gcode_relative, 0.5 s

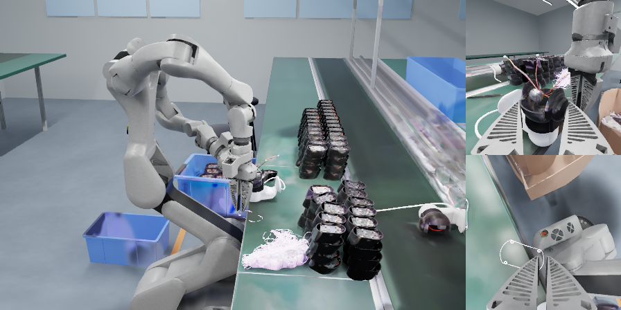R 399 -243 23, 0 0 -100, -91 41 0, 14. L 427 -116 80, 64 -73 -24, -75 -66 0, 87. Camera 530 -1766 776, -10 93 -34, 99 10 0

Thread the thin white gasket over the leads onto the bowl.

T1 G91 G1 X1.2 Y-1.3 Z-12.8 A0.0 B0.0 C0.0 S15.3
T2 G91 G1 X0.0 Y0.0 Z0.0 A0.0 B0.0 C0.0 S83.3
